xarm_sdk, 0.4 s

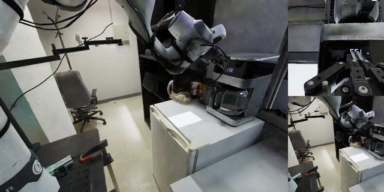R 826 81 324, 80 -13 -59, 15 99 -1, 0. Camera 248 -297 462, 33 85 -42, 92 -40 -7
arm.set_servo_cartesian([825.8, 80.5, 324.2, -178.8, 53.6, 172.6])
arm.set_gripper_position(0)

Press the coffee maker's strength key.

arm.set_servo_cartesian([828.2, 52.4, 282.2, -180.5, 50.8, 171.7])
arm.set_gripper_position(1)
